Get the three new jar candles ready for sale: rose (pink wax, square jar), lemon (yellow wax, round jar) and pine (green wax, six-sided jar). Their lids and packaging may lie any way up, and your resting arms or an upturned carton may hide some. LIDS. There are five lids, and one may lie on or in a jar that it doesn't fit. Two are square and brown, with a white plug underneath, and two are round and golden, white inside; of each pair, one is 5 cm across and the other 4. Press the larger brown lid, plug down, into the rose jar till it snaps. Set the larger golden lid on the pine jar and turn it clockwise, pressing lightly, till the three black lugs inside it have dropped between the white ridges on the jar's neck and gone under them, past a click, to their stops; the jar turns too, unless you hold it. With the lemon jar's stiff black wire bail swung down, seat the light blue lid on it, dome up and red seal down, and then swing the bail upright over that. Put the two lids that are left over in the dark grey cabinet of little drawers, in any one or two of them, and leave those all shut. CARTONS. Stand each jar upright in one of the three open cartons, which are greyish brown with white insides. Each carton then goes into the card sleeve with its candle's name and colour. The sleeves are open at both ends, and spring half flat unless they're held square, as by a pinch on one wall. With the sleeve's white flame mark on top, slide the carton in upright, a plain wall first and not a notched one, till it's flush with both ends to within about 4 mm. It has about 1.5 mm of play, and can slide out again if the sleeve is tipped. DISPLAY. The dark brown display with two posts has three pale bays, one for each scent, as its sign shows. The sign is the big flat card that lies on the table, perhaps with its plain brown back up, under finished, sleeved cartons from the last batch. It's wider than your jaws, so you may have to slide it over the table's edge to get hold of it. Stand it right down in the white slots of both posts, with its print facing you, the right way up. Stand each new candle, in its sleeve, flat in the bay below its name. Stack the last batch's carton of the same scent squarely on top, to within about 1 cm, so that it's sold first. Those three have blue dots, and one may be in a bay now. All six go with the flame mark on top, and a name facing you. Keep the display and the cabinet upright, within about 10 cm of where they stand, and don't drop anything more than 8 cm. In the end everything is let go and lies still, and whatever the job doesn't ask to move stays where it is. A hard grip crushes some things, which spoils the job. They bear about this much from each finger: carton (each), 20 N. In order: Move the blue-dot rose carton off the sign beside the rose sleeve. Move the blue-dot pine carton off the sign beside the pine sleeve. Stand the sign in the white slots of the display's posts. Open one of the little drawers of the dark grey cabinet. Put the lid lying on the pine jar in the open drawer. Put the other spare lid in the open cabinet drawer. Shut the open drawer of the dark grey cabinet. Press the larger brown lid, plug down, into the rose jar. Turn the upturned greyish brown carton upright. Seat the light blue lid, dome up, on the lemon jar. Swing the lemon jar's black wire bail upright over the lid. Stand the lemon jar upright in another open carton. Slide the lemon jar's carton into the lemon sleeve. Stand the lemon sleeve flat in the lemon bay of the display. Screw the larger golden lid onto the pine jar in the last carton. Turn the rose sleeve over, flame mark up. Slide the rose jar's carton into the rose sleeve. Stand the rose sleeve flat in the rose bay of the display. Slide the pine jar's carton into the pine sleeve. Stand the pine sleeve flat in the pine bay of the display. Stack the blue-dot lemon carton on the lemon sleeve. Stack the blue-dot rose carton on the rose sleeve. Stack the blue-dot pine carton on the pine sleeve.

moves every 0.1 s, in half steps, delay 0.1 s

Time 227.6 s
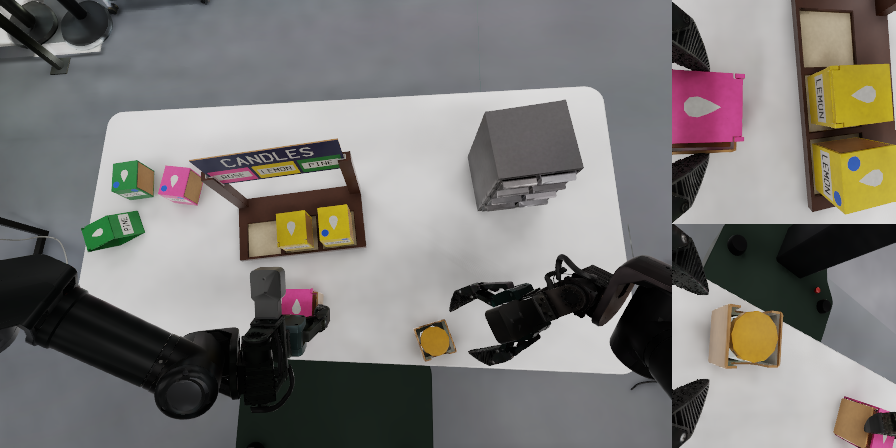C574 R526704246440577477464500593076e570595206 L452704258501593537600500499071e379602249

L502494500500500500489
L502496500500500500489
L502498500500500500489
L502498500500500500489
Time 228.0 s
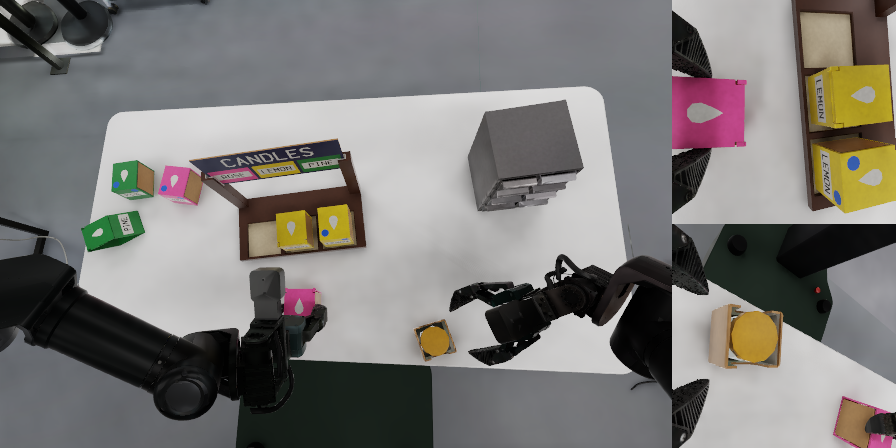C574 R526704246440577477464500593076e570595206 L452703258501593537600500499062e379602249

L502498502500500500494
L502498502500500500494
L500498502500500500494
L500498500500500500504
